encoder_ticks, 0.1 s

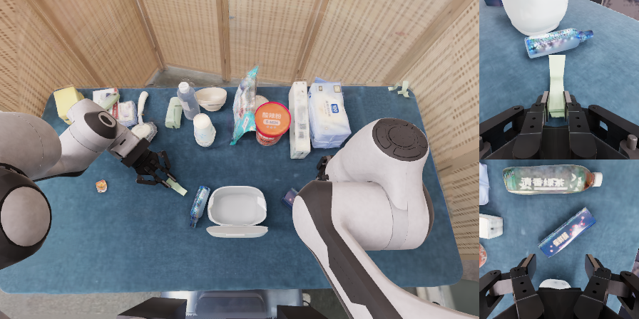R joints -1 -17 6 -151 2 134 38, 406 -216 209, 0 -1 -100, -98 -20 0, 61. L joints 18 40 -5 -110 -32 106 111, 465 228 24, -42 -67 -61, -85 53 0, 17. Camera 253 -11 839, 34 1 -94, 6 -100 1
2041,1854,2117,328,2066,3574,2477,61,2258,2505,1987,797,1687,3251,3316,17

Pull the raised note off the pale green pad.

2084,1877,2145,363,2072,3556,2438,32,2258,2505,1987,797,1687,3251,3316,0
